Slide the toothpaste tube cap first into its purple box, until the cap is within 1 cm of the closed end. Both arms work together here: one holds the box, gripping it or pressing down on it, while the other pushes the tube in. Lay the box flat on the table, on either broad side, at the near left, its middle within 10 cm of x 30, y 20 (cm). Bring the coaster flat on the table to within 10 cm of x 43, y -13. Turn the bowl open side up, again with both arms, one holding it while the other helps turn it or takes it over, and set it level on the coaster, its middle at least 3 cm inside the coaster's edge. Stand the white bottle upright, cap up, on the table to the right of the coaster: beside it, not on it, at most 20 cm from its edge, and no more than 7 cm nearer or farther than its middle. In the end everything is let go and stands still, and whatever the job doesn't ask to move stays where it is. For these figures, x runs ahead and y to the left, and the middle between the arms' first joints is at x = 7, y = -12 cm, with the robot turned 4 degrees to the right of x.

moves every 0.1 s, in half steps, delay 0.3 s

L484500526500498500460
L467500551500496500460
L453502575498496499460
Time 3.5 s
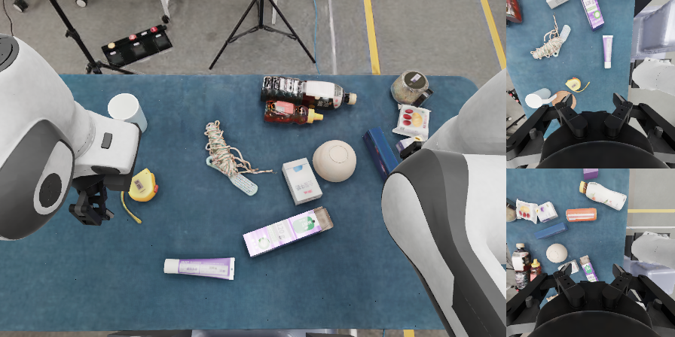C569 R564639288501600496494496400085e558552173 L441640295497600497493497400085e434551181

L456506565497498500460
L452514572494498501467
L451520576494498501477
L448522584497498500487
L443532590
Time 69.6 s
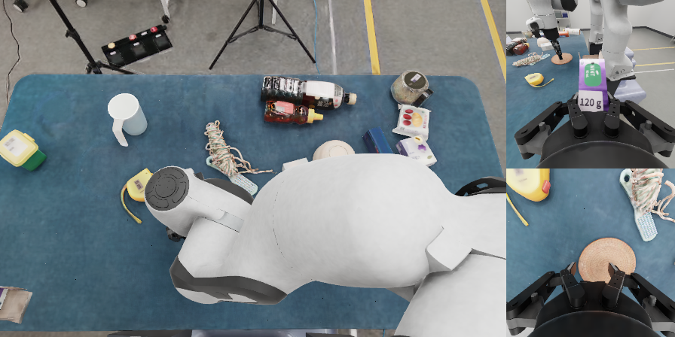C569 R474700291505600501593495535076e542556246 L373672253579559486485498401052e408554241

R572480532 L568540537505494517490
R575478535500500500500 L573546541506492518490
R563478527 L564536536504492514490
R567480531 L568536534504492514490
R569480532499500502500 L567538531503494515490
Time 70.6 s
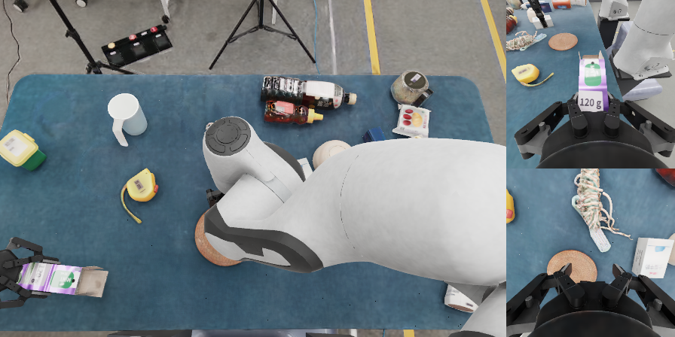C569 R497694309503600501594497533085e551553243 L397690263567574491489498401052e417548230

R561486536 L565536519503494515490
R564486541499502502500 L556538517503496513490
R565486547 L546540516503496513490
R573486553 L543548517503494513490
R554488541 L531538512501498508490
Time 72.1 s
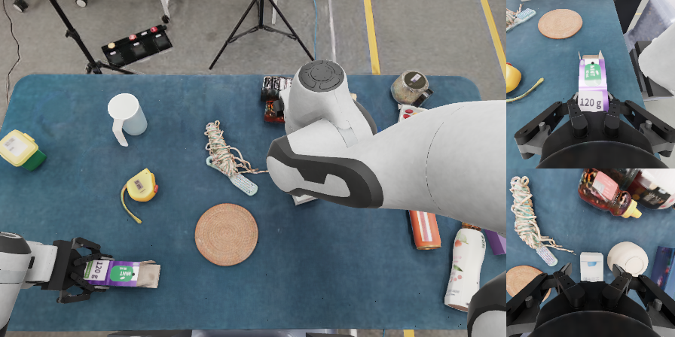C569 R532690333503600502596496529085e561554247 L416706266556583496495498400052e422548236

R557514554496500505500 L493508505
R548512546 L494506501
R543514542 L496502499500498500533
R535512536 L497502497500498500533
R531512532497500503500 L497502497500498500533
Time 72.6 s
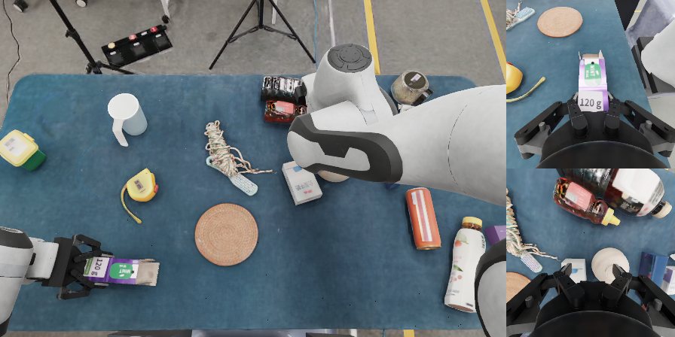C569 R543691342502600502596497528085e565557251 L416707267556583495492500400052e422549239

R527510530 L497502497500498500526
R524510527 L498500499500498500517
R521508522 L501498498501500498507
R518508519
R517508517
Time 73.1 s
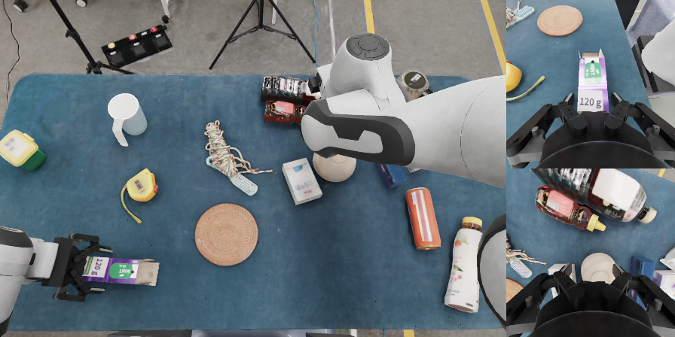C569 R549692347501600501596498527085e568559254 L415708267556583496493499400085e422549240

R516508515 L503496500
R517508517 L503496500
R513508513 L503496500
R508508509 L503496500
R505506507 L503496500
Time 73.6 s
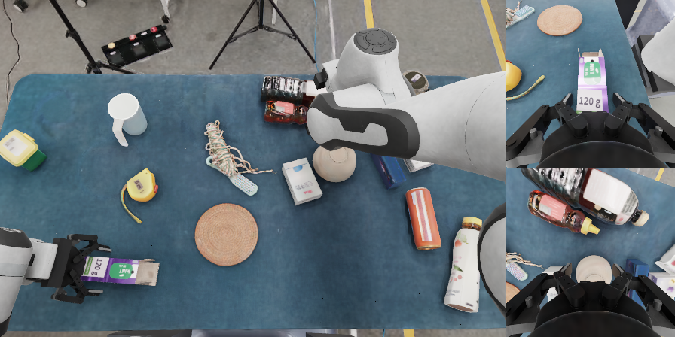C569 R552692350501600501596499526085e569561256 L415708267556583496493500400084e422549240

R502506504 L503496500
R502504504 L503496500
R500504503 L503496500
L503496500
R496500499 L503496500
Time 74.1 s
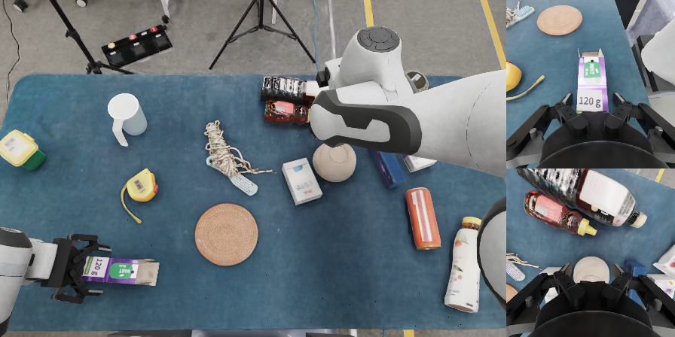C569 R554693351501600501596499527085e570562257 L415708267556583496493500400084e422549240

R496498499
R496498499
hold
hold
hold
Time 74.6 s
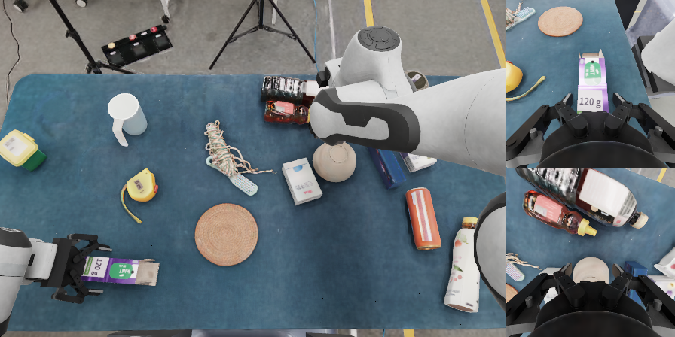C569 R553694351500600500596499528085e570562258 L415707267556583496493500400084e422549239

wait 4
R501520498
R501540496499502502500
R501560496
R500576497
R497584503
R498586506
R501564498
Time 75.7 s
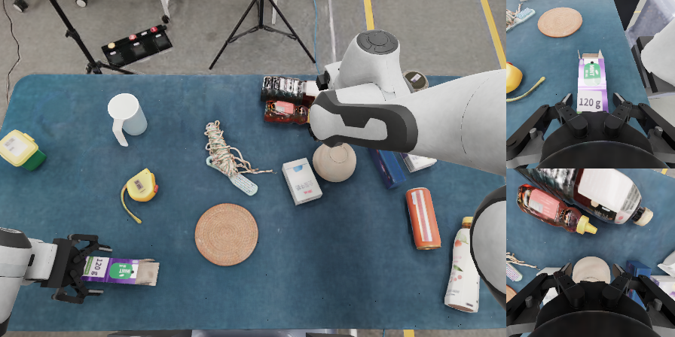C569 R554698350500600498596501527085e570564260 L415707267556583496493500400084e422549239

R505540491
R512520476507504498500
R517506460505506497500
R523502439505508497500
R527498424505510497500
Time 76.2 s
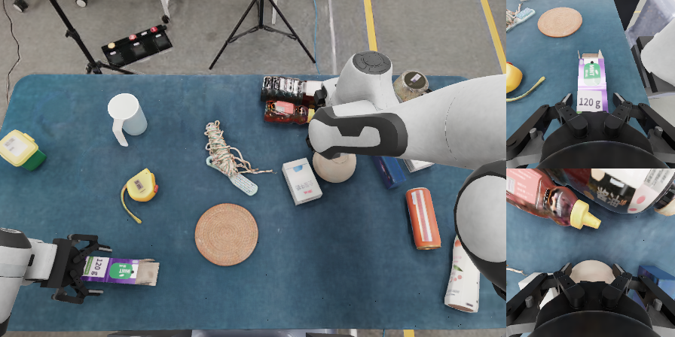C569 R554709348498600497596502527085e571568264 L415707267556583496493500400084e422549239

R531494417505512497500
R532492415505514497500
R531490414505518497500
R529490416507522498500
R528490417507530498500
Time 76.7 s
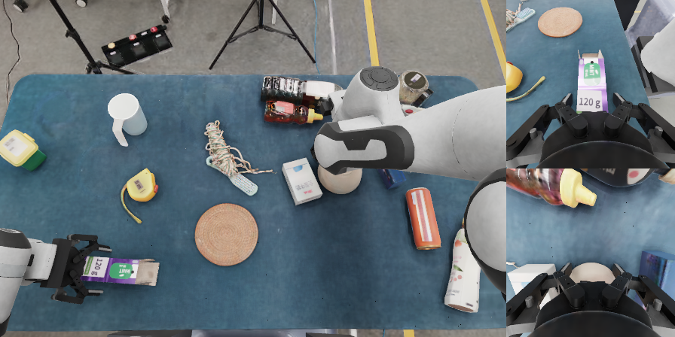C569 R558710338499600497597502523085e572565261 L415707267556583496493500400084e422549239

R527490419506534499500
R523490421504544498500
R521488422506550499500
R516488426506554499500
R512488428506556499500
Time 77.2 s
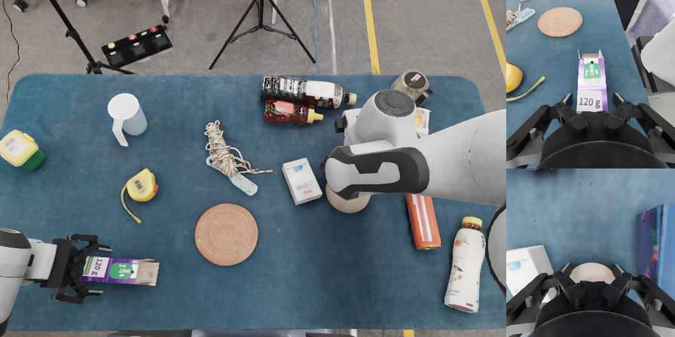C569 R564711326500600497600501507085e572560255 L415707267556583496493500400084e422549239

R506488428504558498500
R501490429504558498500
R491490431504558498500
R486490432505556497500
R480490435505554497500
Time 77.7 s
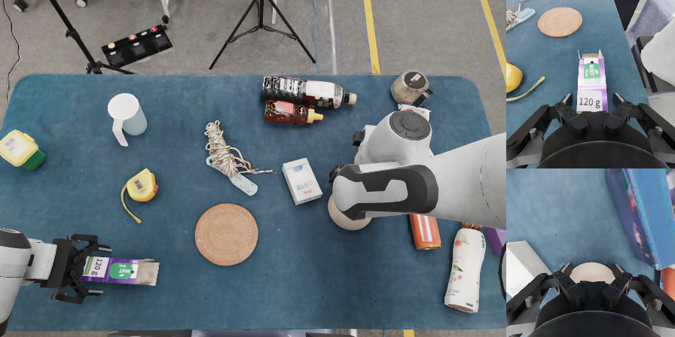C569 R567710316499600497597500477085e571557250 L415707267556583496493500400084e422549239

R476490434507550498500
R472490442506542499500 L487474503
R472490449506532499500 L476446504
R471490456506526499500 L467420509
R478490467506520499500 L476428514504494498500
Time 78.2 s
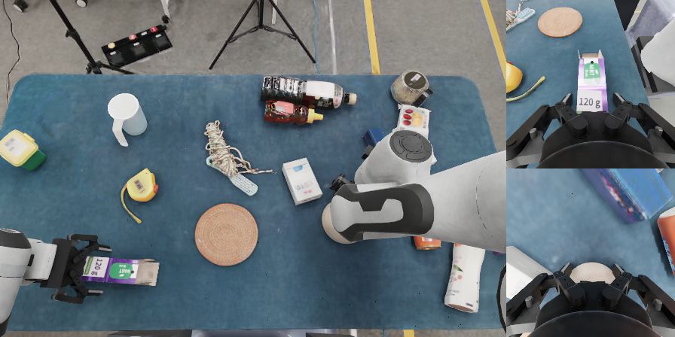C569 R565710305500600497584499446085e567554245 L415707267556583495492500400084e422548236

R474490466506518499500 L511440532505492497500
R468490464506518499500 L546456542505490497500
R469492465504516498500 L560472538500494497500
R474492471504512498500 L577486541500496497500
R484492479506508499500 L586494546500494497500
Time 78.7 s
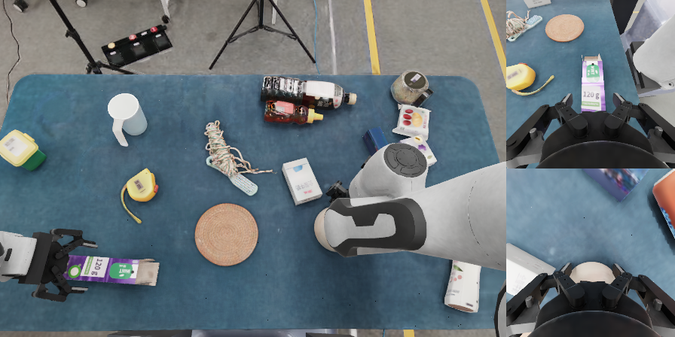C569 R562710301499600497578499437085e565552243 L411697269556583496493500400084e422546225

R491492485506506499500 L594500552500492497500
R496494489506504499500 L575506545500492500500
R503482497506504499500 L573508543499492502500
R507472503506504499500 L573508543499492502500
R512462510 L582510545500492500500
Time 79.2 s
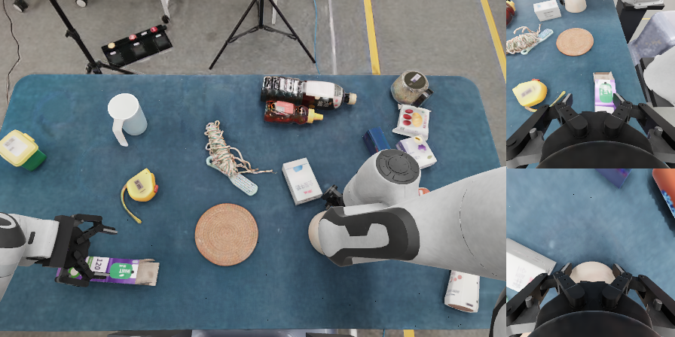C569 R559710298500600497575498434085e563551241 L426694277558581497496500400084e425545221

R512464507 L568512537500492503500
R513452503 L572514532500492503500
R513438503499496502500 L574516529497492503500
R513426503499494502500 L584516529499492502500
R513434503499492502500 L566518523497494503500
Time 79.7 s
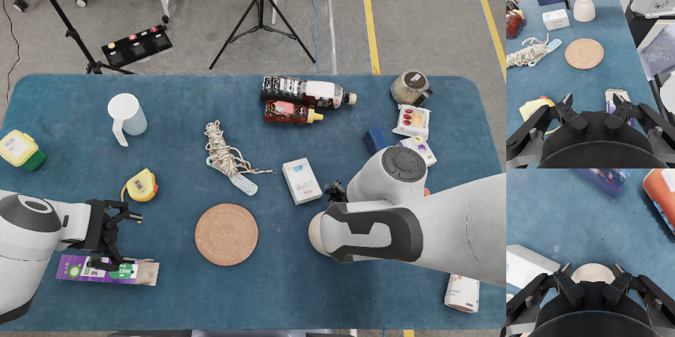C569 R560706300500600500573500432085e563550237 L438693284560580500498501400084e427545223

R513438500502486504460 L570518518497494503500
R512444494502480507460 L574520516497492503500
R510444490502474510460 L586518518497492503500
R510458488502478507460 L568518514497494503500
R513458487502476510460 L574518511497494503500
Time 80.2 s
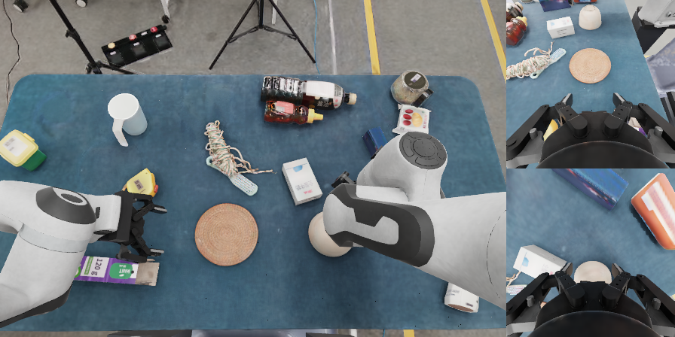C569 R562695302497600501576502435072e560546226 L453693288561579502502501400084e431545225

R513458484502472510460 L576518510499492504500
R512456482503468513460 L588518512499490504500
R508462483502474510464 L573518508499494504500
R505462484504474511473 L577520506497494503500
R505460484503470513483 L579520504497492503500
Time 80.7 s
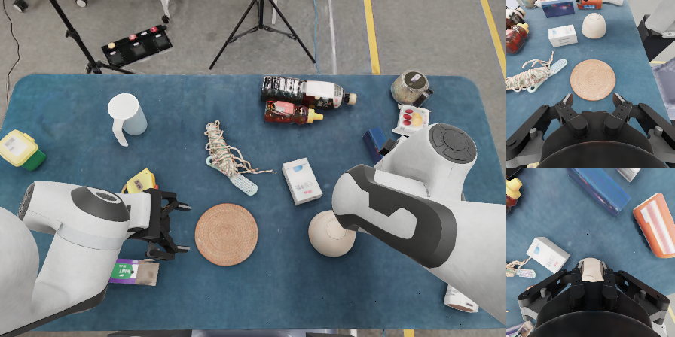C569 R564687301490600501584509447026e559545218 L468693289562578504506501400084e435545227

R507460482504468514492 L590520503497492503500
R507466485504474511500 L576520502499494504500
R510470485506474512500 L581520501499494504500
R512476482504470514500 L584522501499492504500
R516480477503468515499 L592522500497492503500
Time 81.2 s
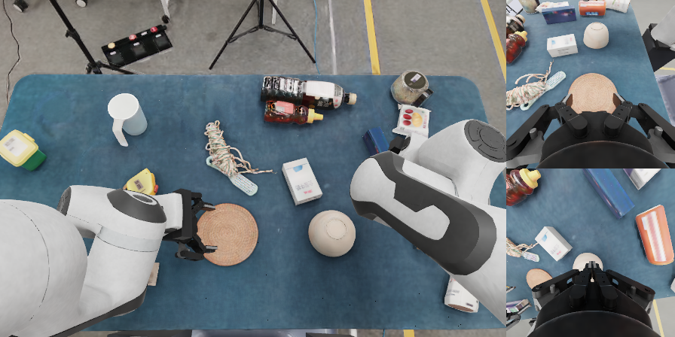C569 R565681299483599501591516461001e559544211 L483693289563578506508501400084e440545228

R515486481503474513499 L578522499499494504500
R514500486503474513499 L581524498499494504500
R510512488504470514499 L585524499499494504500
R510524488504468514499 L595524497499494504500
R509526489503474513499 L581524498499496504500
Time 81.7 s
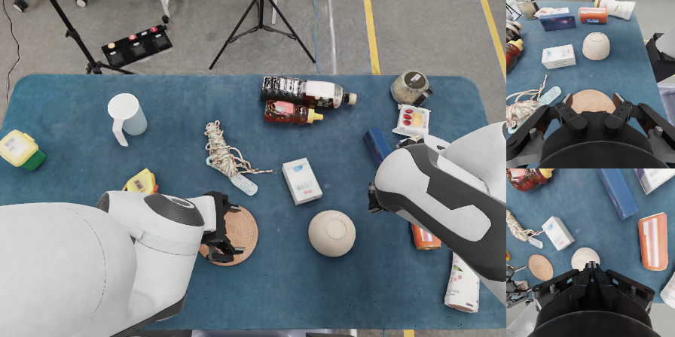C569 R568678296475597500594524476001e560544207 L498693288563577508511500401084e445546230

R510534490503474513499 L583526495499494504500
R509540492502470514499 L586526495497494503500
R508544493502468514499 L593526496497492503500
R508540499501474511499 L581528496499494504500
R509538502500476510499 L575528496499494504500
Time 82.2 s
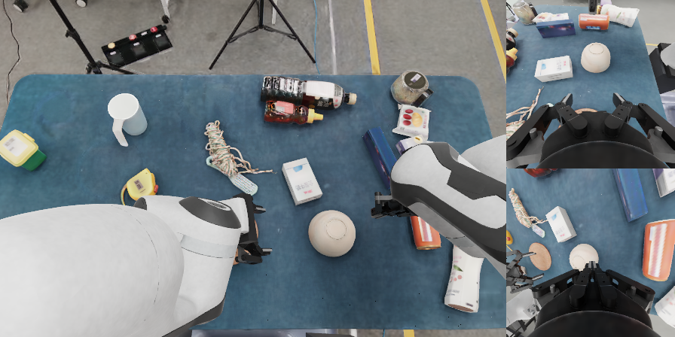C569 R569681294468595499594532493001e562544210 L512693288564576509515500401084e451548233

R507536503500478510499 L565530496499496504500
R506532502500480510499 L558528495
R506528502501482508499 L549528496
R506524502499486507499 L542526495501498506500
R506520502501488506499 L535526495
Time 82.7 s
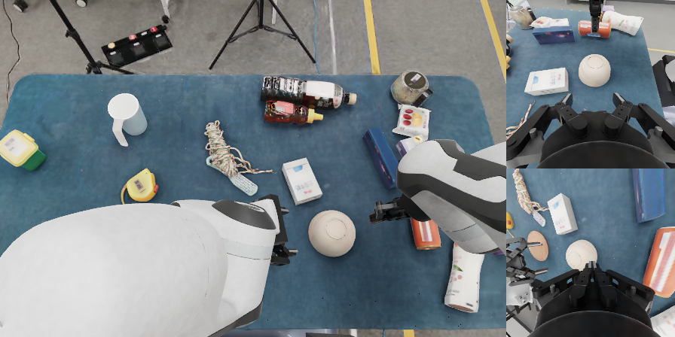C569 R570687292462592496592538507001e564545217 L526693287565576510517499402084e456550235

R506518502499490504499 L531524494
R506516502499490504499 L529524493502498504500
R506516502499490504499 L526524493
R506516502499490504499 L528524491
R505516504499492504499 L522524492
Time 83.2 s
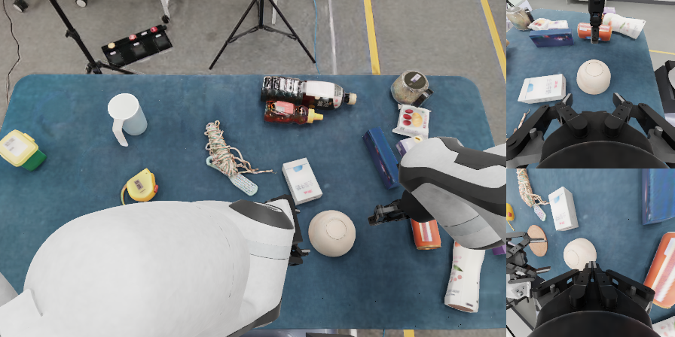C569 R571690292460591494591541513001e565545221 L531694287564576511518499402084e459551237

R505514504499494504499 L518524494
R503510503 L512524494
R503508503 L508524493
R504508501 L506522492
R504506501 L506522492
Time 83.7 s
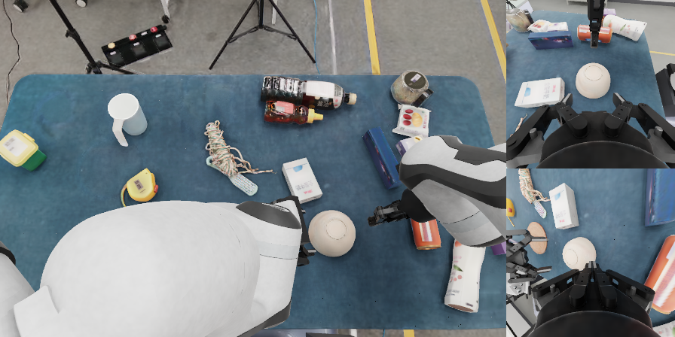C569 R571691292459591493589542516001e566546224 L534694287565575512519499402084e461552238

R504506501 L508520493
R503506503 L507514495
R503504503 L503508500
hold
hold
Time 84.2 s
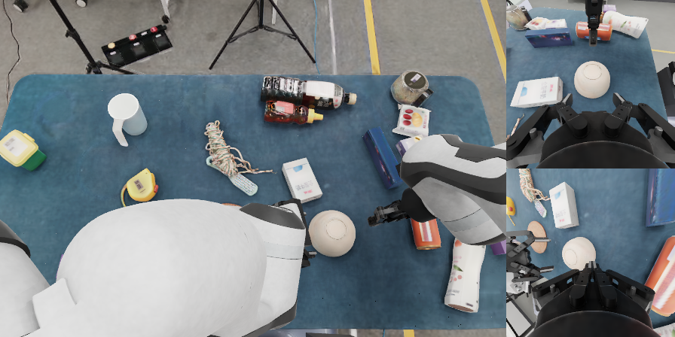C569 R571691292458590492589543517001e566546225 L535696286563577512519499402084e462553239

L499496502
L499496502
L497496500
L497496500
L497496500
L497496500
L497496500
L497496500
L497496500
L497496500
L497496500
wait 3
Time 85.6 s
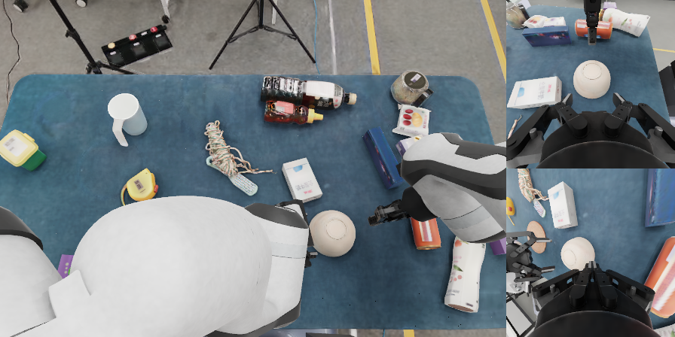C569 R571692292458590492589543517001e566546226 L535697286563577512519500402084e463553240

hold
hold
hold
hold
hold
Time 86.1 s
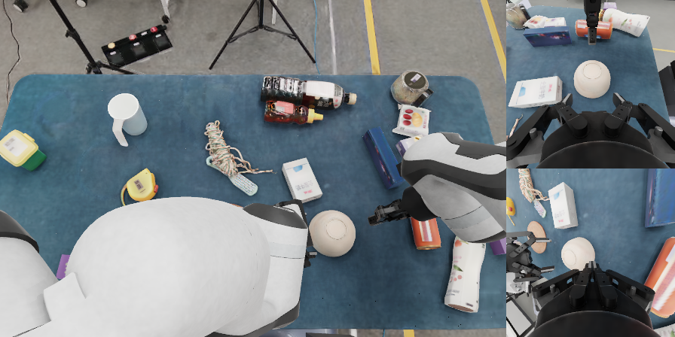C569 R571692293458590492589543517001e566546226 L535697286563577512519500402084e463553239

R494524498 L509516502
R490548497 L516534503
R488566496 L520548503
R493582497 L527560504
R496578499499500494499 L532560505
R499572502498500493499 L533558506
R500558503499498494499 L533550506
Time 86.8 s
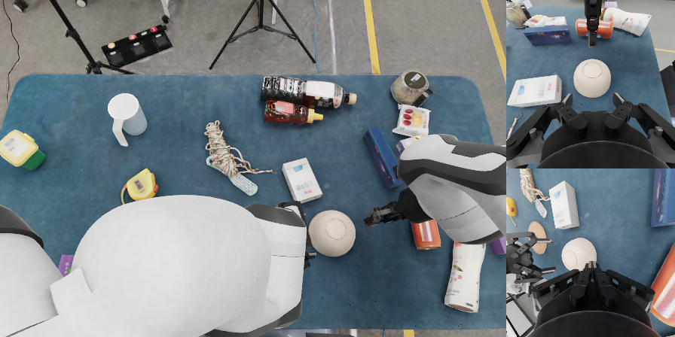C569 R569696292456589493588545517001e566547229 L535699286563577513520500402084e464554241

R502546507499498494499 L532542508
R504534511 L526532506
R506524515 L522526505
R503520515 L523520503
R500518513 L526518503
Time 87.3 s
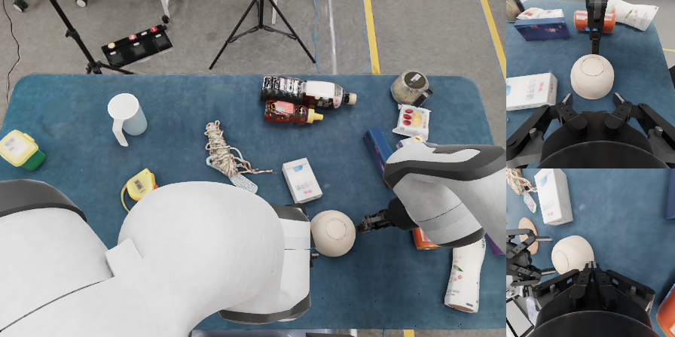C569 R568704290456590492588544517001e567550237 L538705286563577512520500402084e468558245

R497518510 L530516504
R494518511 L530518504
R491518508 L530520504
R489518507 L530520504
R487516503499500494499 L527522504
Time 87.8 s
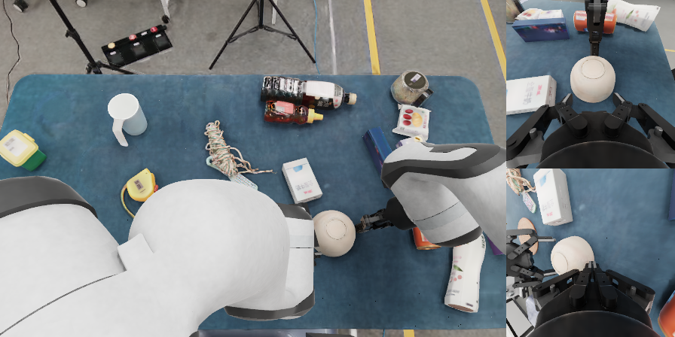C569 R567704291456589492588545517001e567550238 L540705287563576512519500402084e470559246

R486516502499500494499 L525522504
R481516498 L526520503
R477516497 L529520503
R471514495 L530520504
R465514492 L532518502
